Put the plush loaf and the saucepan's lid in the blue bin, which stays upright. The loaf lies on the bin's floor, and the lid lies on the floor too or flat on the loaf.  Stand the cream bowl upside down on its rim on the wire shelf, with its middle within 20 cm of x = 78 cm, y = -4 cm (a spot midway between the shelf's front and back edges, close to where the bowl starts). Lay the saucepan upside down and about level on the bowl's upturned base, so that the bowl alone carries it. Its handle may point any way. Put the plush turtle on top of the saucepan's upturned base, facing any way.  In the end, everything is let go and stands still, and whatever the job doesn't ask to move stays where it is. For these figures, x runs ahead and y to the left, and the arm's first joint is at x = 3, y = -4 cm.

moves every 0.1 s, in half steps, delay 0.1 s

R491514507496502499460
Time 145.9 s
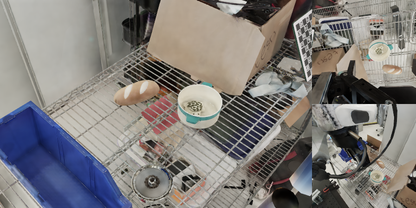C547 R576575370487597521422503437088e655496259

R484528514494506501460
R461562533486512502460
R440590550477520503462
R424616565471526502472
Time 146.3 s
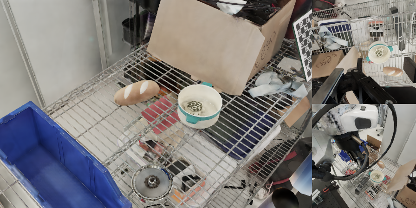C547 R574580371488597519421502439062e651495263

R411632580467528501481
R404638589466530499490
R399640592464532499500
R397638594464532497500
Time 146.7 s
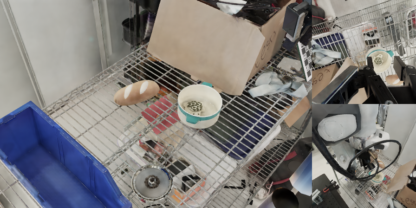C547 R565598379489599505414493450038e636493282

R397638594466532497500
R397636592466532495500
R400636588465532493500
R402634585465530491500
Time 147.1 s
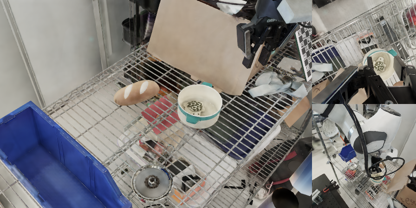C547 R552620390490599490407487465038e617501306

R402634587465530491500
R404634585467528491500
R407634583469526491500
R421626567473522492500
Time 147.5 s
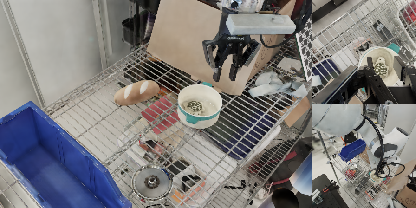C547 R540640400492597476403488480038e602518325

R432618551477520494500
R449590529482516497500
R463560515486512498500
R474526508490508499500
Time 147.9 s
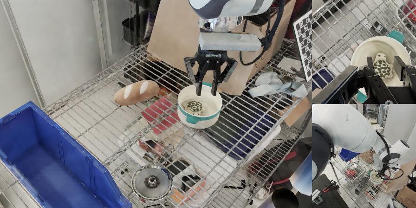C547 R533659405494595468401490489038e594538337

R481500505494506501500
R483488504494506501500
R488484500494506501500
R490488499494504501500
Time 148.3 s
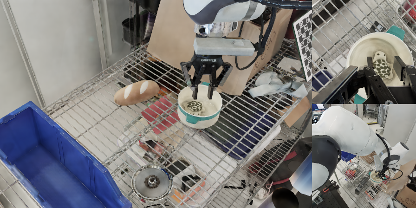C547 R531662406494594467401490490038e593543339

R492492499494504501500
R492496499
R494500501
R496502499
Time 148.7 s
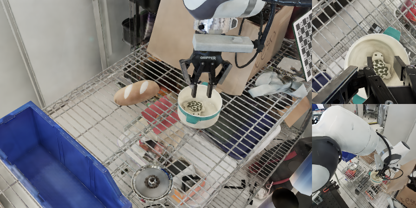C547 R530660406493593465401490492038e593543339

hold
hold
hold
hold
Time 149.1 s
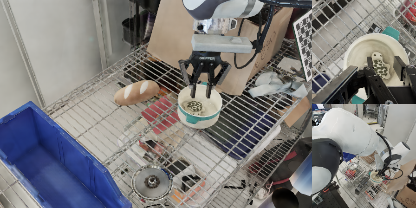C547 R530661406493593464401489492038e593544339

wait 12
R500506498
R500514498502500500500
R497536495
R495558493504500501500
R491576491
R489588490506500503500
R489582492506500503500
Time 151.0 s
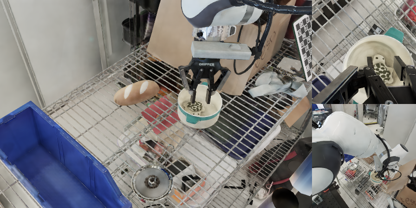C547 R530666405493593464401490492038e593546340

R489572494506500503500
R490554499506500503500
R490540502505498505500
R491528505505498505500
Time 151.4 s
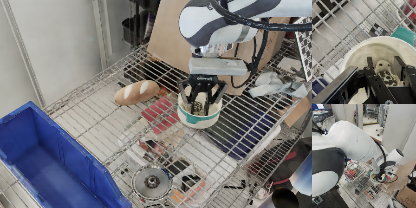C547 R530675402493593464401490493038e591550340

R491520507505498505500
R493516507503498505500
R493514507
R493514505
R495514505
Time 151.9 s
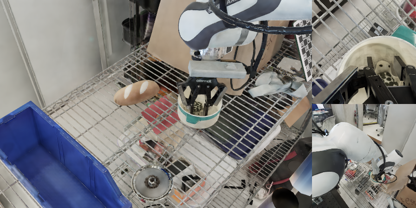C547 R529677403493593465401490493038e591551341

R495512503
R498506502
R498502502502500500461
R500498502502500500461
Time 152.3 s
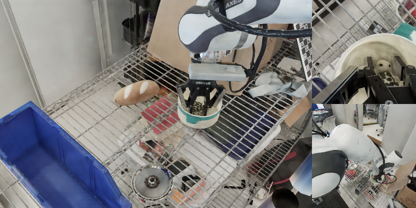C547 R529679403492594466401489492037e591552341

R500496500500500500464
R500496498500500500473
R500496498500500500482
R500496498500500500484
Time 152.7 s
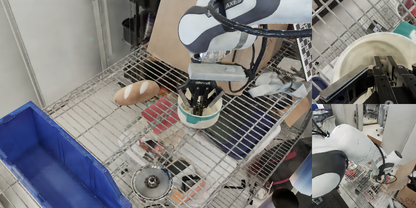C547 R528679403492594466401488492016e591552341

R500496498500500500484
R500496498500500498484
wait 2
R502496500
R504498501
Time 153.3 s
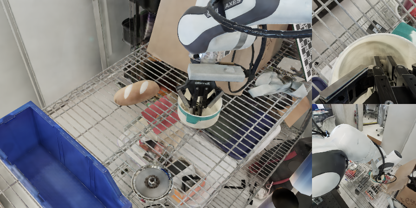C547 R528679403492594466401488492016e590552341

R506498501
R506498501
R506498501
R506500501
R506500499
R504500499
hold
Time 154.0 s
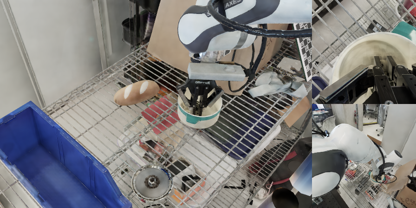C547 R528678403492594467401488492016e590552341

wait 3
R502486498
R502470498
R502436498
R502406498
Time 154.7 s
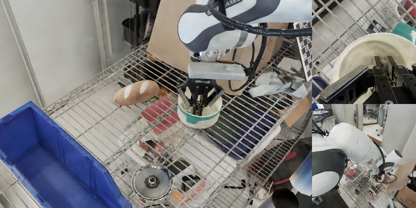C547 R528677403492594467401489492016e591550340

R505380495
R507364493500498500490
R513354480500492498490
R519350470500486498490
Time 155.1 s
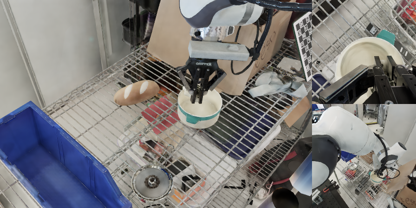C547 R527660404491594466401488492016e593541337

R523352451503478496490
R528354437503472496490
R536390410502456498490
R543426389502444500490
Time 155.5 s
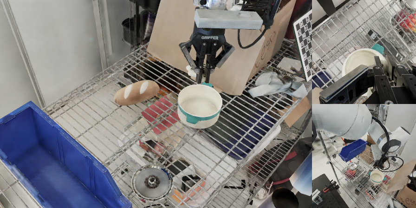C547 R529637398495594466402489484016e597527330

R545498385500442500490
R543554387500444500490
R533614414500454502490
R523654441501464504490
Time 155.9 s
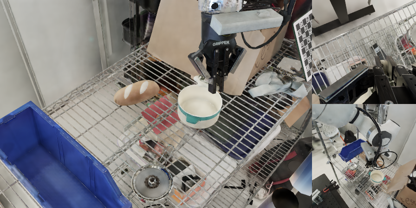C547 R534634381505593465409490461016e599517322

R515670464503470505490
R507676479503474505490
R497660491503478505490
R490642501503482507490
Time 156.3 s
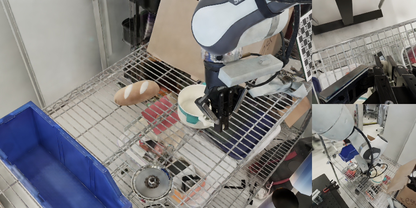C547 R539657372510593465414490450015e596521324

R484608510503486507490
R482582515503488507490
R477556519503490507490
R473540520503490507490
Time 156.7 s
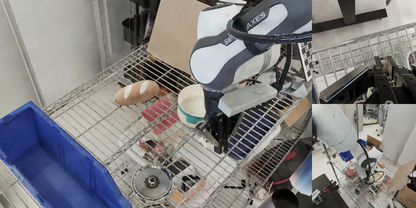C547 R541673370511593465416490447015e592528328

R473528520503492507490
R475524520503492507490
R475520519503492507490
R477518519503492507490
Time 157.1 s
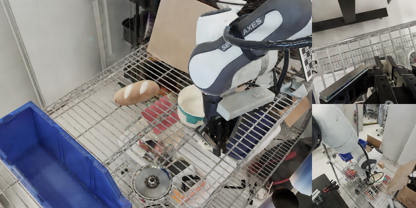C547 R541675371511593465416490447015e591530329

R477518519503492507490
R477518519503492507490
R480516515501494504524
R486512510499496504524
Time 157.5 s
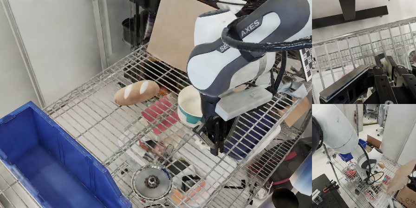C547 R539676372510594467417490445015e590531329

R495508507500498502524
R499502504500500502516
R502498502500500500508
R502494498
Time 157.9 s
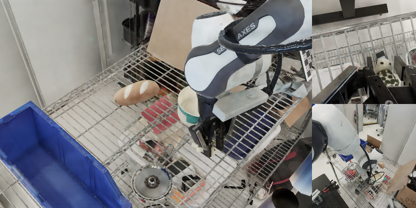C547 R538678373510594467418489444040e590534330

R501494496
R501496494
R503496494
R503496496
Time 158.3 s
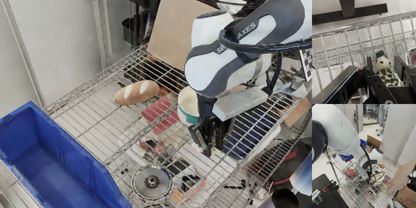C547 R537678373509594467418488444040e590534331

R505496497
R505496497
R505496497
R505496497
R505496497
R505496497
R505496497
R505496497
R502496498
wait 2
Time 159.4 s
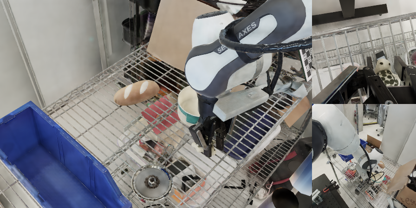C547 R537678373510594467418488444040e590533330

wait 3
R501488504
R499476506
R493444517500498502500
R488418527501494506500
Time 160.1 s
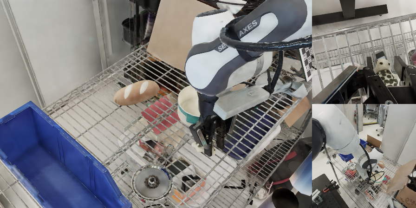C547 R538676373510594467418489444040e591532330

R475390545504482517500
R465374561504468529500
R452372576508452542540
R445380587509442550540
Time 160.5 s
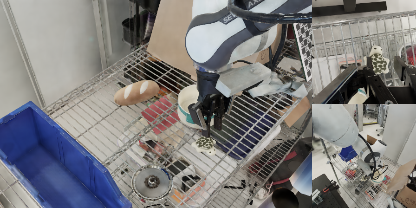C547 R534661379506595471425485436041e595526327

R435412596514432555540
R426440604519424560537
R414476613527418565528
R405498621530416567520
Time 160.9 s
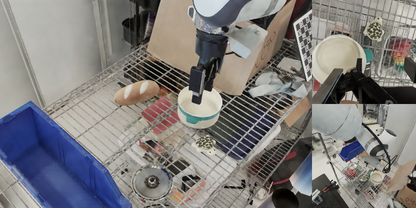C547 R527645393491597478456476413073e601522329

R396518628537416566511
R391530635541416567500
R388548639543420563500
R388562639545426561500
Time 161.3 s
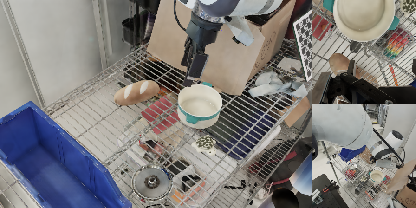C547 R516645408472595487505488401088e605528336

R397576624542440555500
R407586607538452546500
R429576580527470534500
R444560562519482525500
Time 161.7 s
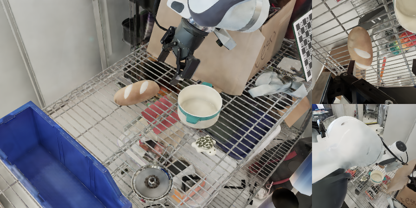C547 R504654420455589492537510408088e605543346

R462534549513492518500
R473512545510498514500
R482500542508500511500
R486496538506502511500
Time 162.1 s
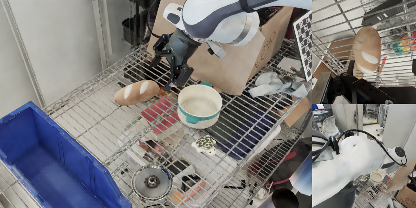C547 R500661423451587493541516410088e604552349

R489500533507502509500
R491504531505502509500
R494506525505502509500
R495506519503502507500
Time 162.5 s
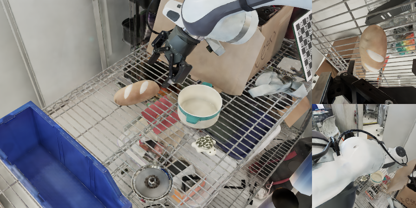C547 R499660425449586495541519411088e604553349

R498504512
R497500504
R496496499
R497494495
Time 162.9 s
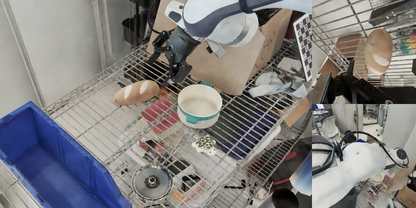C547 R499661428447585496540521411088e604556350

R499496496
R503498496
R505498497
R505500497
R505500497
R505500497
R505500497
R505500497
R505500497
R505498497
R504498499
R504498499
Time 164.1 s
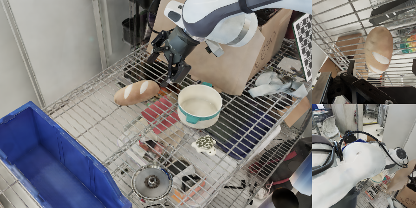C547 R498661427446584496540521411088e604556350

hold
hold
hold
hold
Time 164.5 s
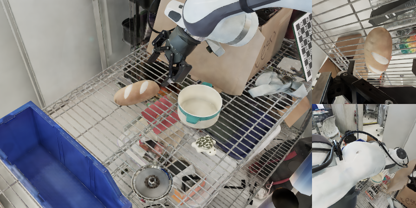C547 R499660427447585496540521411088e604555350

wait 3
R495506503498498500500
R495514505
R489532508498494500500
R482548511498492502500
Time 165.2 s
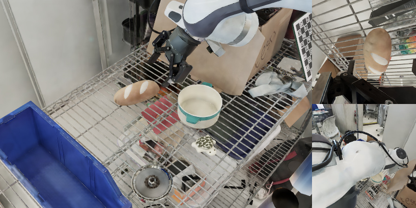C547 R499661427448585496540521411088e604556350

R474564510498492502500
R470576512500494502500
R470574512
R472566512
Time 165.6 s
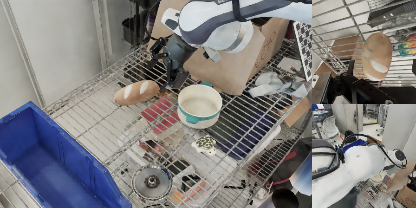C547 R497668427448585495542520412088e602561350

R478550515
R483538518
R489528517
R496522516
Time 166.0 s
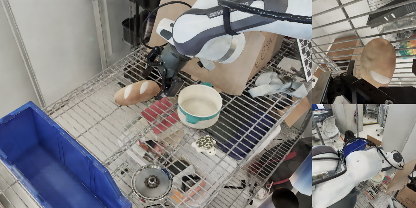C547 R494674426447585495542521412088e599568349

R498518514
R500516512
R501516510
R501516508
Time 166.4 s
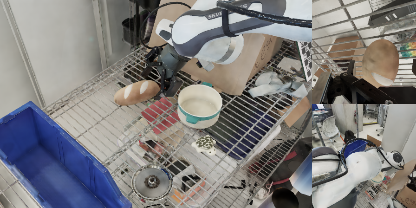C547 R493674427447585495542521412088e598570349

R501516508498496500460
R500512512500498500460
R498504516502498500460
R496494516502500502460
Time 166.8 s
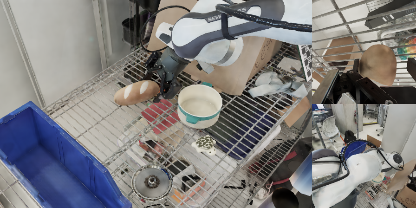C547 R494677426448585493543519412071e598572349

R494488513502500502460
R495488507500500502460
R498492502500500502460
R498496498500500502460
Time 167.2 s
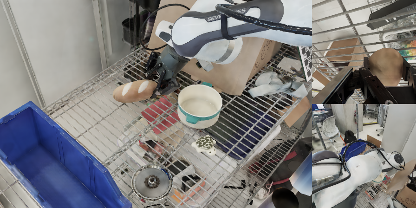C547 R493677429448585494543520412049e598574349

R501500496500500500460
hold
hold
hold
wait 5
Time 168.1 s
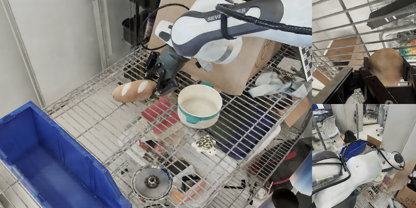C547 R493677428448585494544520412049e598574349

hold
R500496500
R500494500
R500496500
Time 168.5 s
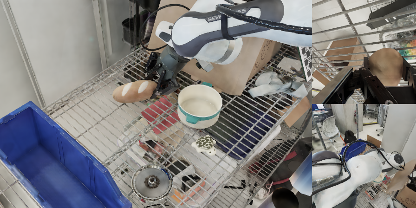C547 R493677428447585494543520412049e598574349

R500496500
R500496500
hold
hold
hold
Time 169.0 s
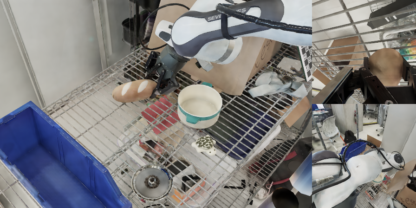C547 R493676428447585494543521412049e598574349

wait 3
R502488500
R502474500
R500442498
R499414494498502500490
R491384478492508497490
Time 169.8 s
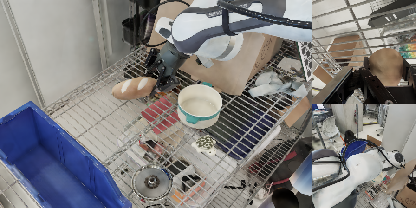C547 R493672429447585494544522413049e598570349

R486368461487512494490
R477358436479518489490
R472354417474522486490
R467354406472526482490
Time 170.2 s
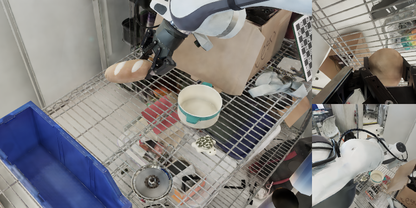C547 R489653426448585494539518410049e599557347

R468356404473528480490
R468368402473532478490
R466378402473536478490
R456412390473542478490
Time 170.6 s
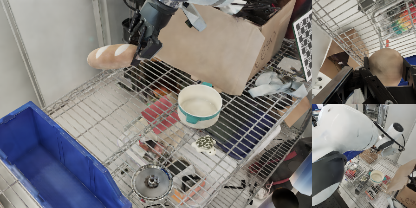C547 R482631413454588490528504404049e597541340

R446440377475548478490
R433472363475554478490
R427492352477558478490
R425500349481562479490
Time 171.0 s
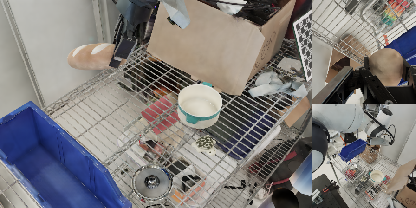C547 R473621395461592489505490401049e591533331

R423500355487564482490
R424504361494566487490
R423510367499566490490
R426528370505562493490
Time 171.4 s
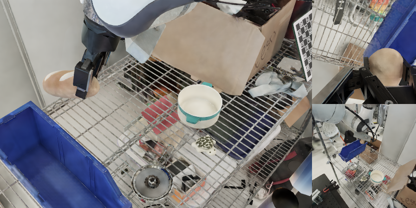C547 R461622371467594493473484405049e583529319

R428542374509560497490
R432554385510558499490
R437558394512554504490
R448548426511544506490
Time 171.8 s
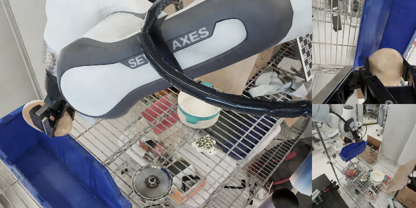C547 R450628351469595506446487417049e576529306

R459538451509536505490
R472524482506524503490
R480512501504514503490
R483506508504508503490
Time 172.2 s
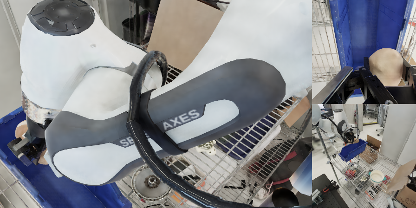C547 R446633341469594514434489426049e572530298

R483504508504504503490
R482506501
R481506495
R482506495
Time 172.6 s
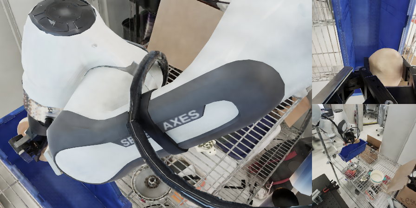C547 R446633343469594515432490427049e571530297

R484506498
R488504500
R491502503
R495500503
